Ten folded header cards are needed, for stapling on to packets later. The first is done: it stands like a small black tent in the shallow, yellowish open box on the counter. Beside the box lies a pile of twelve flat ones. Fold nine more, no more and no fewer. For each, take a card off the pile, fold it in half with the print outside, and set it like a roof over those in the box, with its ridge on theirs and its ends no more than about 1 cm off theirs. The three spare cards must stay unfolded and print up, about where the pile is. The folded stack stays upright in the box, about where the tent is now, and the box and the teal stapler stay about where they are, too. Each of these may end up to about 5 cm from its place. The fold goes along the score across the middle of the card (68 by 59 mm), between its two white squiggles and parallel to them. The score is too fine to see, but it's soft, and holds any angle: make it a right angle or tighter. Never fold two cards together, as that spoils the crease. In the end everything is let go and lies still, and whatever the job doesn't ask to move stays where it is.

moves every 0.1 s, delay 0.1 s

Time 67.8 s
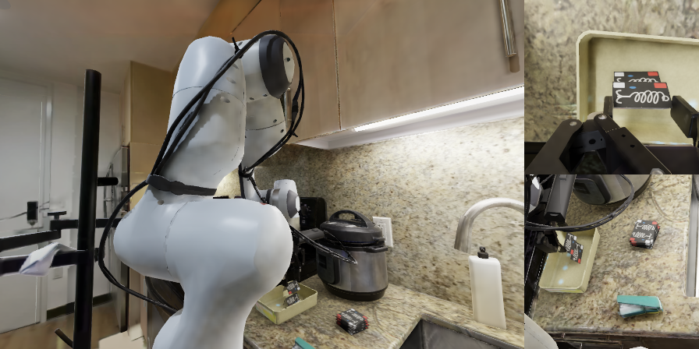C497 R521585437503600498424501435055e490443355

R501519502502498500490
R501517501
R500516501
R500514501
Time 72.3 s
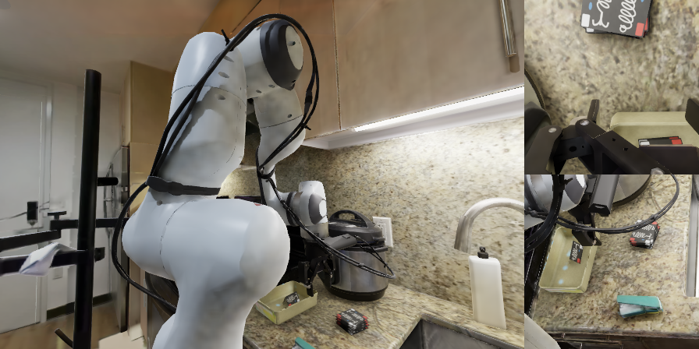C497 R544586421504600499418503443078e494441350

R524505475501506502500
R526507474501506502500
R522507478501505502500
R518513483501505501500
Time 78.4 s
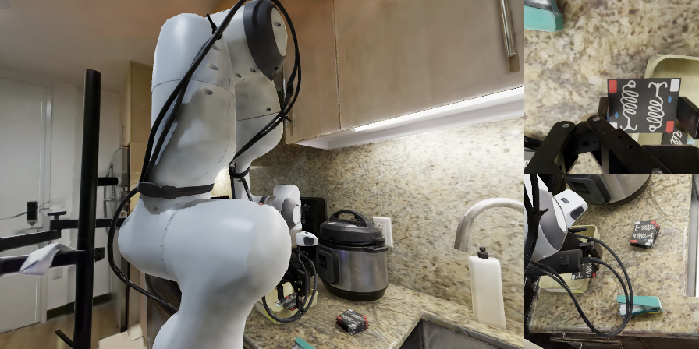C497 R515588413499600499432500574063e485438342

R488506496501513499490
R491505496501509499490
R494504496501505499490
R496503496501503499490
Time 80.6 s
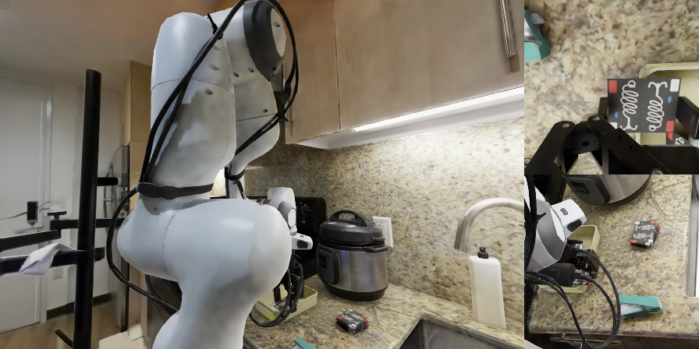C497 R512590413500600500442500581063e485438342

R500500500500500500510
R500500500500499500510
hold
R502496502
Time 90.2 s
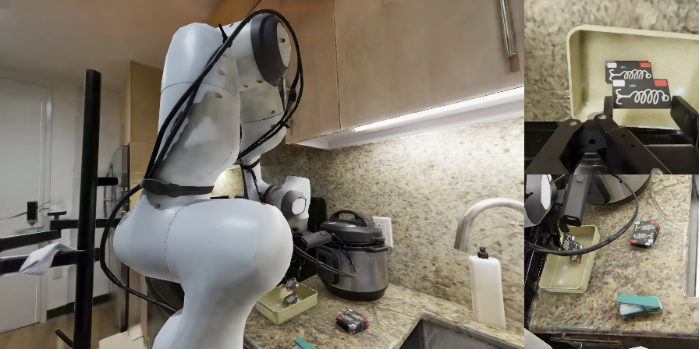C497 R519580435490599513425501434055e487439348

R504505507
R504505506
R503504504
R502502502
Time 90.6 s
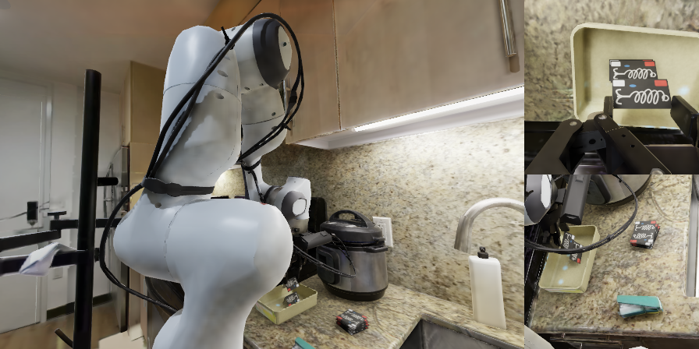C497 R520581437490599513425501434055e488440349

hold
hold
R499498498
R498498498
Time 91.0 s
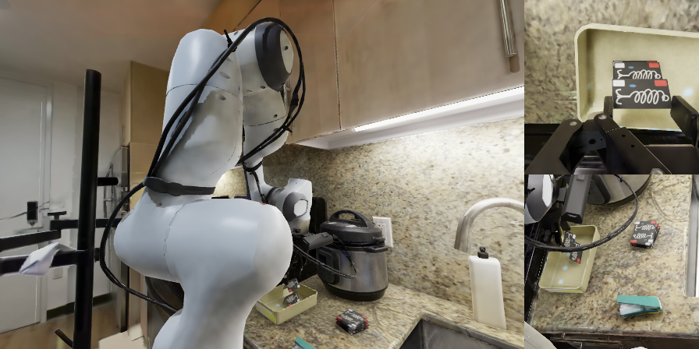C497 R521582437489599512425500434055e489441350

R498498498
R498498499
R499498499
R499498498
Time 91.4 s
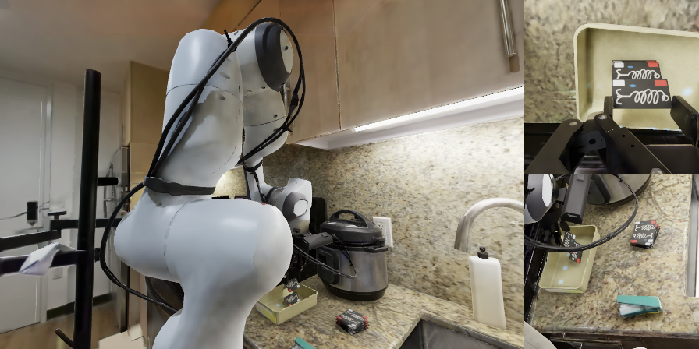C497 R520582437489599512425500434055e489440350

R500498498
R500498498
R500499498
R499499498
R499500498
R499501498
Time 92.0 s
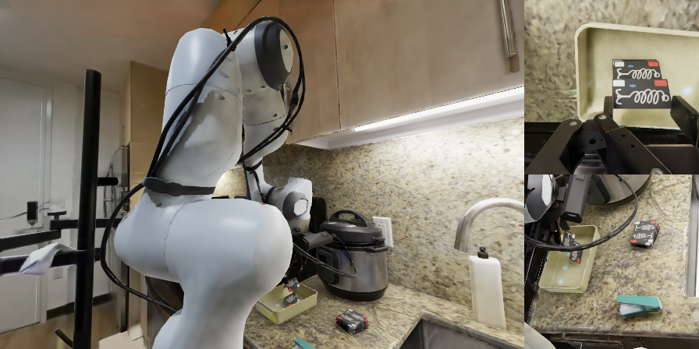C497 R520581437489599513425500434055e489440350

R499501498
hold
hold
hold
hold
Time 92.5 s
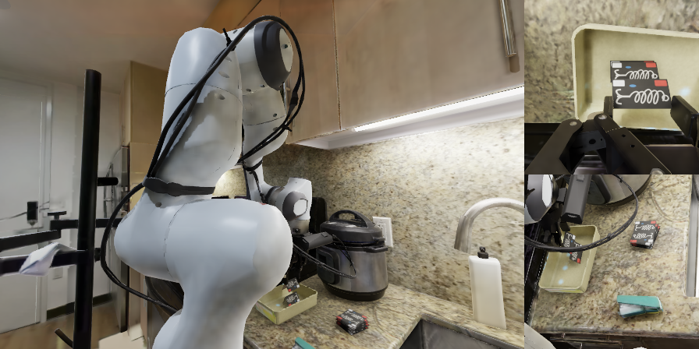C497 R520581436489599512425500434055e489440350

hold
R502508504
R503514506501499500500
R504515507
R504520507
R504521506
R504520506
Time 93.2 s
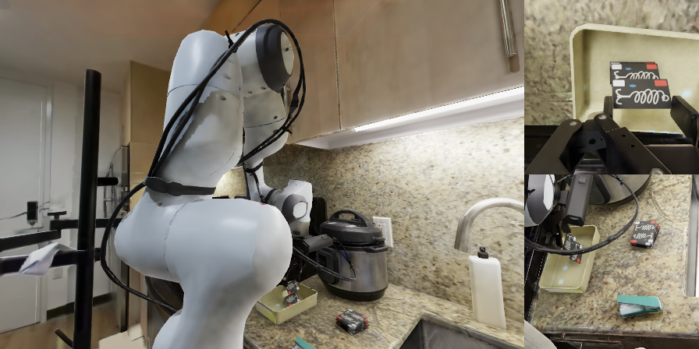C497 R520584436489599513425500434055e489441352

R504519505
R504517504
R503515504
R503514503
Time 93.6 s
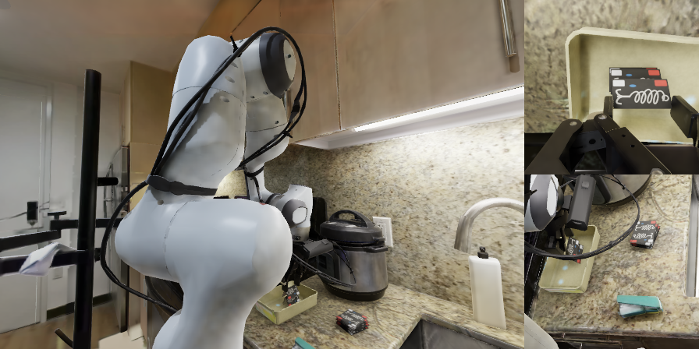C497 R520588436489599512425500434055e491442354

R502513502
R502511502
R503509502
R503508503
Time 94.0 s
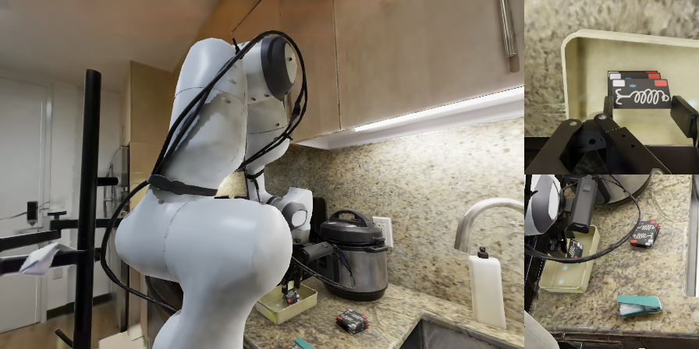C497 R519589436488599512425500434055e491443355

R504507503
R503507503
R503507503
R503506503
R502505503
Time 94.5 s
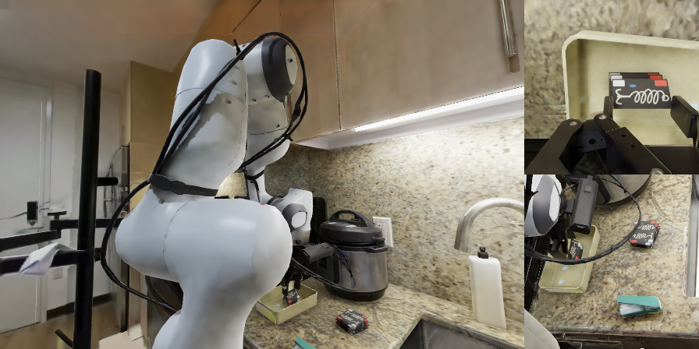C497 R520591436489599513425500433055e491443356

R501502503
R501500503
R501498503
R501498503
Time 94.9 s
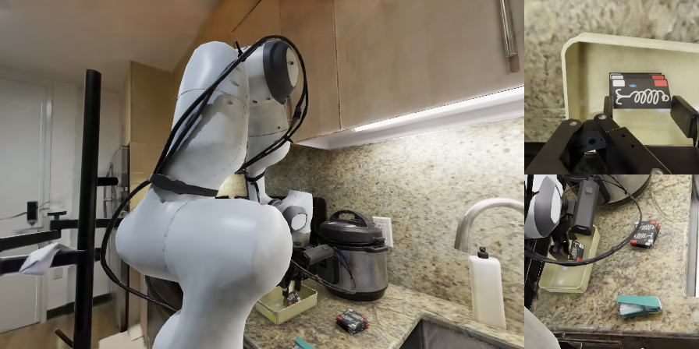C497 R520591436489599513425501433055e492444357

R501499502
hold
hold
hold
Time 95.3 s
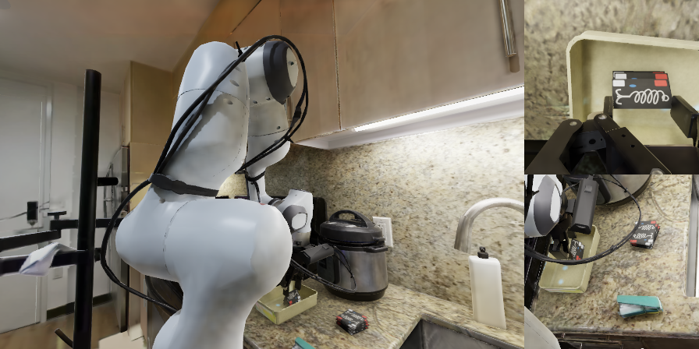C497 R521591437489599513425501433055e492444357

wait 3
R499499499499500501510
R499499499499500501510
R499500499500500501510
hold
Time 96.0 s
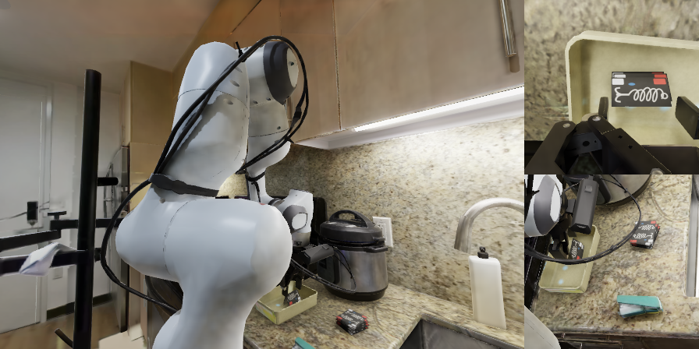C497 R520591437489599513425500433065e492444357

R500488499
R499476499
R509474492498501498513
R519476484497502497513
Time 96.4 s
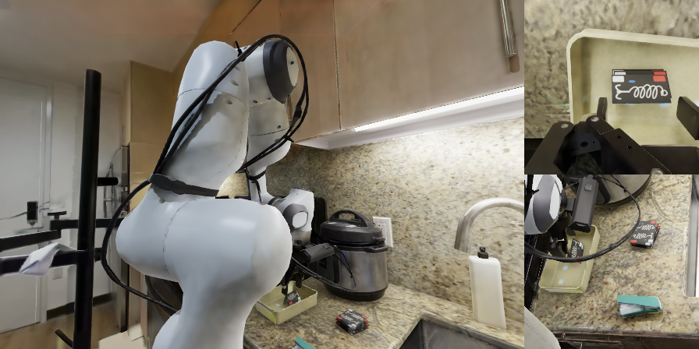C497 R521588437488598513426500433071e492443355

R531483473496503496511
R538490466496504496500
R540495463496503495500
R529497469496502496500
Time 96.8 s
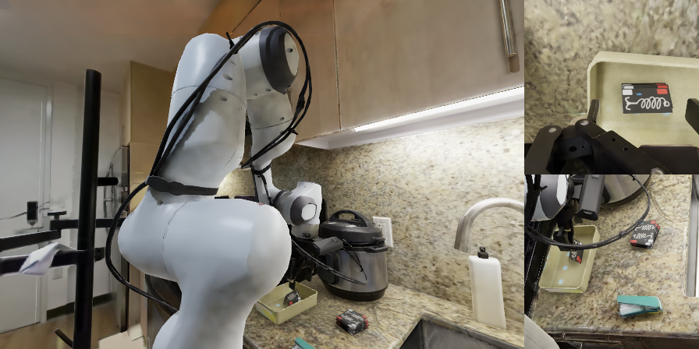C497 R531585431490599511424500435078e492442352

R527498468496501496500
R528499468497501496500
R533500464497501496500
R526499469497500496500
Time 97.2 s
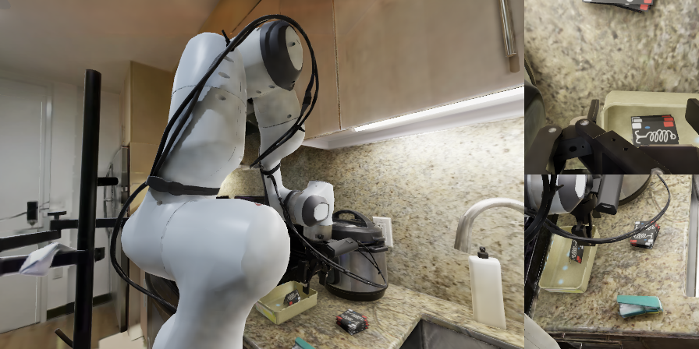C497 R540586424493599509422500438078e494442350

R527502469497500496500
R528505469497500496500
R530508468496500496500
R527508472497499496500
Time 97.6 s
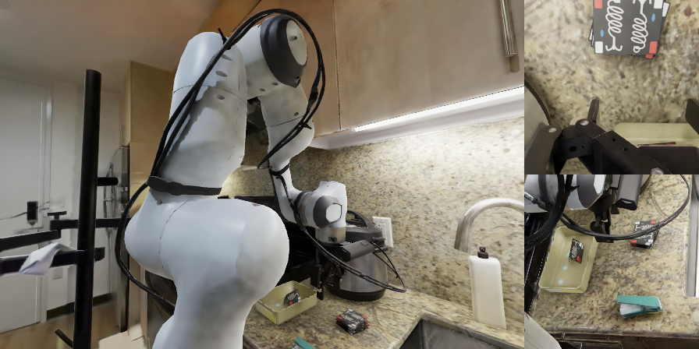C497 R549587417495600507421500439078e496442349

R522513477497499496500
R518515483497500496500
R516516487497500496500
R515516490497500496500
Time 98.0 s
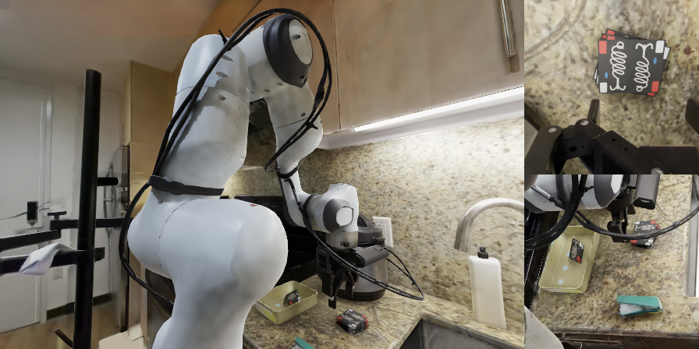C497 R554590411496600504420499440078e499443350

R514513492498500496500
R513510495499499496500
R512508495498500495500
R511508496498500495500
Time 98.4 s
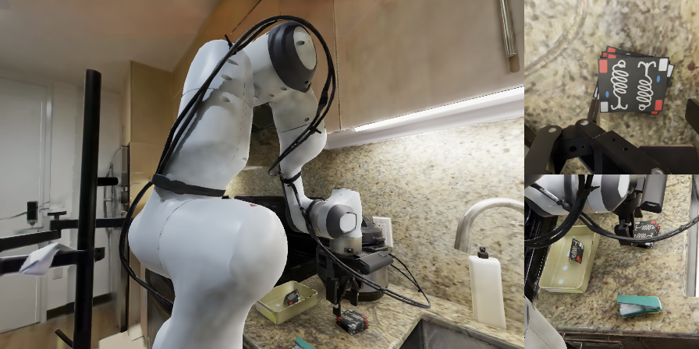C497 R556593409496600503420499440078e501444352

R511508496498500495500
R510508496498501495500
R510508497498502495500
R508505498498502496500
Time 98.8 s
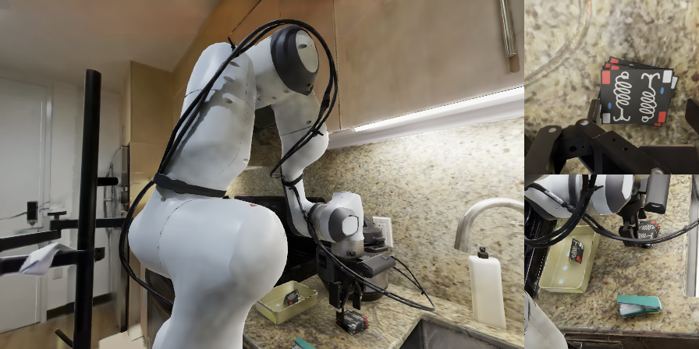C497 R558596407498600501420499439078e502445353

R506503500498501496500
R505501501499501496500
R505501501499501496500
R504500501499501496500
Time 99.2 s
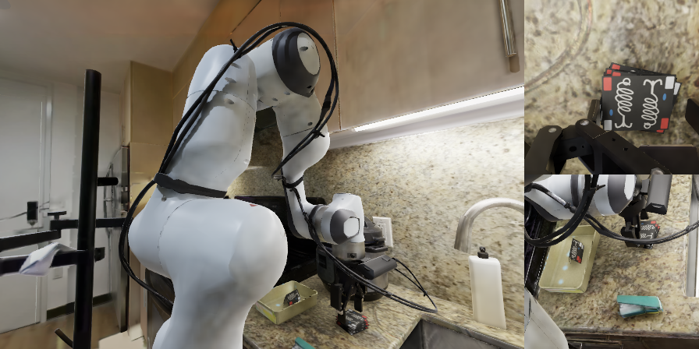C497 R559596407499600501420499440078e503445354

R503501501499501497500
hold
hold
hold
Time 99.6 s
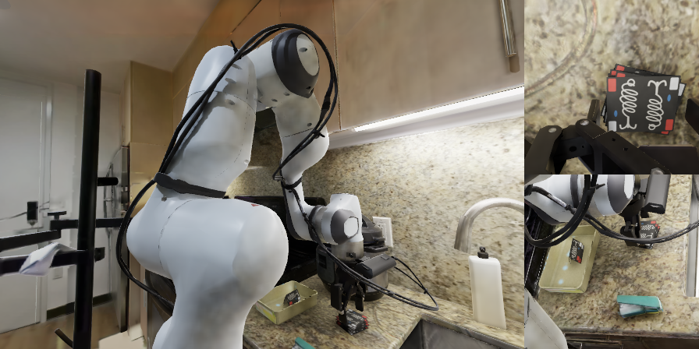C497 R560596408501600500420501440078e502445354

hold
hold
hold
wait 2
R499499500501500500482
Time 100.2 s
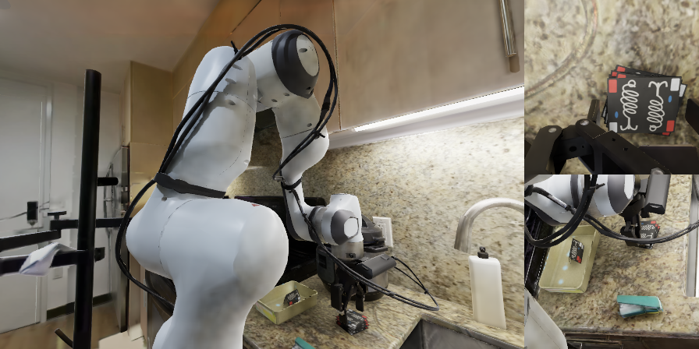C497 R560596408502600500420501441077e502446355

R499499500501500500482
R499499499500500500484
R498500499500500501493
hold
